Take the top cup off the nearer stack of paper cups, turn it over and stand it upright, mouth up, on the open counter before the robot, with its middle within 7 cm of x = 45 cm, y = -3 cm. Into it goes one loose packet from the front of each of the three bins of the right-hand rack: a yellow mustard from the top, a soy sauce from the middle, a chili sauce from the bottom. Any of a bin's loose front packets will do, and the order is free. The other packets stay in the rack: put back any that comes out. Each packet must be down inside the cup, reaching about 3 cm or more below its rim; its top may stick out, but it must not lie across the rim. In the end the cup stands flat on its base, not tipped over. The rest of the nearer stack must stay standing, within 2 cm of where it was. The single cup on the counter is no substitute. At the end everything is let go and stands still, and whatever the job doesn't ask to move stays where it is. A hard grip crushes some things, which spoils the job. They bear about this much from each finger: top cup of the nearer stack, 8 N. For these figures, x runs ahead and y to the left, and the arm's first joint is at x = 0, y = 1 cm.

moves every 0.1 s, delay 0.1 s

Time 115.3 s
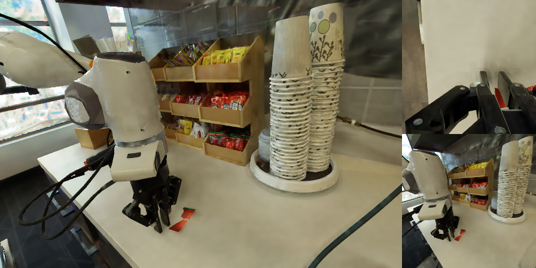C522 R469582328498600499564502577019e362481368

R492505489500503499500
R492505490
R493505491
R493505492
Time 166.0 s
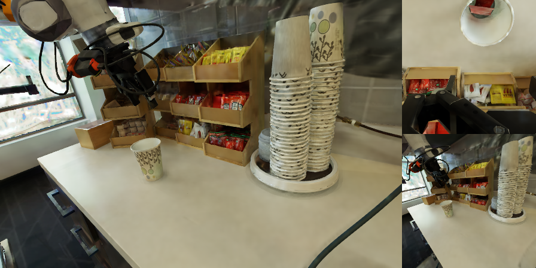C522 R459529386523594525425501566088e329462337

hold
hold
hold
hold
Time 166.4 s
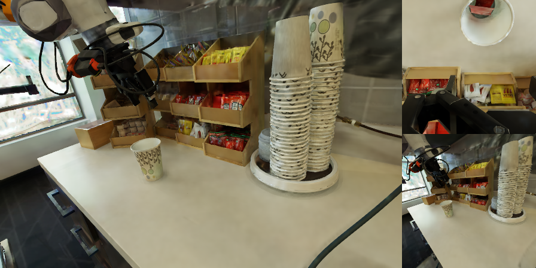C522 R459529386523594524425501566088e329462337

hold
hold
hold
hold
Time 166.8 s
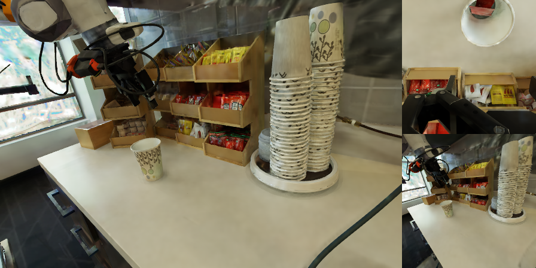C522 R459529386523594524425501567088e329462337

hold
hold
hold
hold
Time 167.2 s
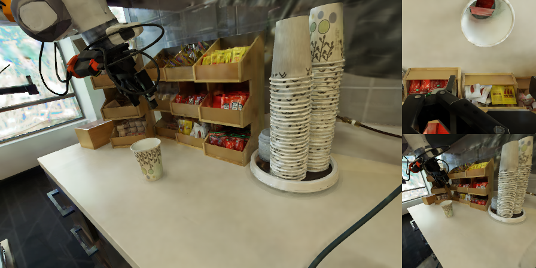C522 R459529386523594524425501567088e329462337

done
